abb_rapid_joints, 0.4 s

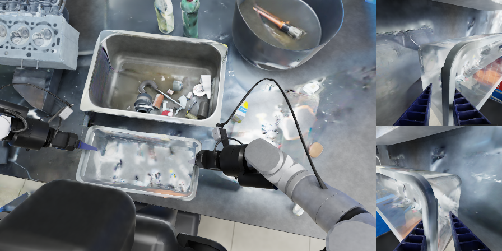R joints 33 -132 -14 -127 12 -34 72, 245 -168 108, 1 63 -78, 6 -77 -63, 36. L joints 94 109 80 -131 136 42 81, 231 190 110, 5 -63 -77, -1 -78 63, 32. Camera 182 -169 874, 24 6 -97, 17 -98 -2
T_ROB_R: MoveAbsJ [33.0,-132.4,-14.0,-127.4,11.9,-33.5,72.1], vmax, fine, tool0;
T_ROB_R: g_MoveTo 35.5;
T_ROB_L: MoveAbsJ [93.7,109.0,80.1,-131.1,136.0,42.0,81.0], vmax, fine, tool0;
T_ROB_L: g_MoveTo 32.4;

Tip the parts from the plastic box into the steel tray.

T_ROB_R: MoveAbsJ [37.1,-132.8,-17.0,-126.9,10.4,-32.6,70.6], vmax, fine, tool0;
T_ROB_R: g_MoveTo 0.0;
T_ROB_L: MoveAbsJ [94.6,110.2,79.1,-130.7,136.8,39.8,82.0], vmax, fine, tool0;
T_ROB_L: g_MoveTo 0.0;
